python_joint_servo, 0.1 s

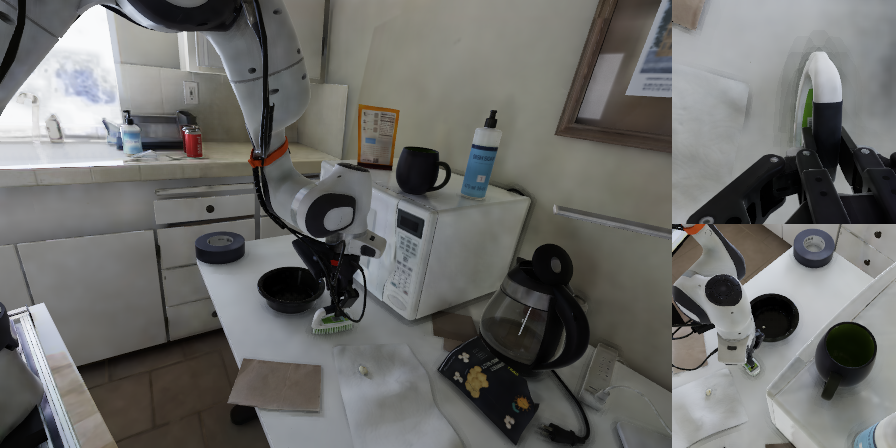R joints -18 39 6 -116 -8 155 15, 578 -115 58, 1 1 -100, 38 93 1, 20. Camera 66 -518 540, 71 60 -38, 67 -74 9
arm.servo_j([-0.310, 0.680, 0.098, -2.018, -0.132, 2.709, 0.266])
arm.gripper.move(0.020)

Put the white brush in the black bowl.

arm.servo_j([-0.317, 0.618, 0.108, -2.040, -0.123, 2.670, 0.260])
arm.gripper.move(0.000)
